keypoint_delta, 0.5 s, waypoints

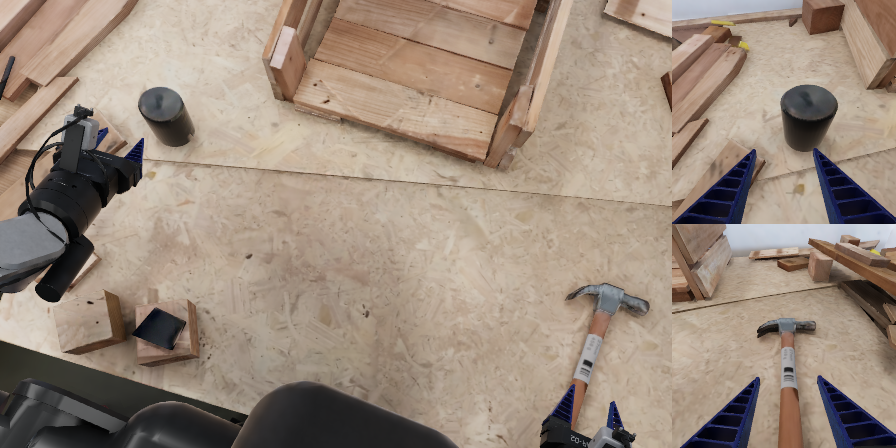R 387 1028 -9, 36 40 84, 92 0 -40, 61. L -344 994 399, 22 53 82, 96 4 -28, 59. Camera 1120, 0 97 25, 100 0 0

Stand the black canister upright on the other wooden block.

R500499500494502500503503498 L527492504514501492506508499
